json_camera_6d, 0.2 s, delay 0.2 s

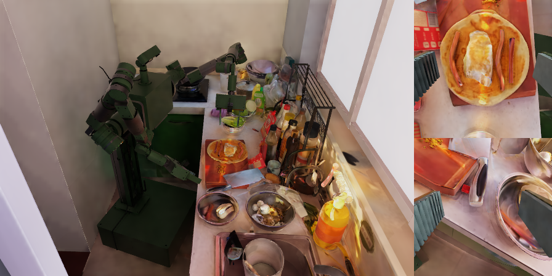R -55 178 1382, 75 46 47, 41 23 -88, 70. L 117 -79 1621, -6 97 23, -99 -9 12, 86. Camera 1052, 0 -83 -56
{"right": {"position": [-0.055, 0.178, 1.382], "rotation": [0.515, -0.857, 0.014, 0.408, 0.231, -0.883], "gripper": 0.070}, "left": {"position": [0.117, -0.079, 1.621], "rotation": [-0.135, 0.224, -0.965, -0.989, -0.087, 0.118], "gripper": 0.086}}

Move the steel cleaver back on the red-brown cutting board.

{"right": {"position": [-0.055, 0.175, 1.378], "rotation": [0.508, -0.862, 0.013, 0.407, 0.227, -0.885], "gripper": 0.070}, "left": {"position": [0.117, -0.079, 1.621], "rotation": [-0.135, 0.224, -0.965, -0.989, -0.087, 0.118], "gripper": 0.086}}
